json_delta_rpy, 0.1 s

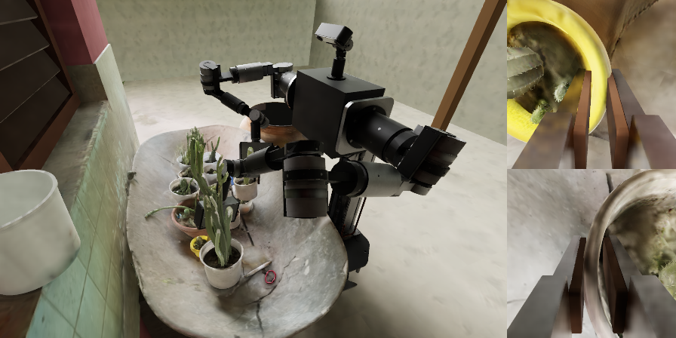R 332 33 156, 22 67 -71, 97 -21 10, 9. L 571 199 72, 29 7 -96, -92 -25 -30, 7. Camera 630 815 791, -28 -78 -56, -94 34 0

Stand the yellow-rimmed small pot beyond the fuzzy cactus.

{"right": {"grip": 0.00}, "left": {"position": {"x": 0.4, "y": -0.4, "z": -1.2}, "grip": 0.00}}
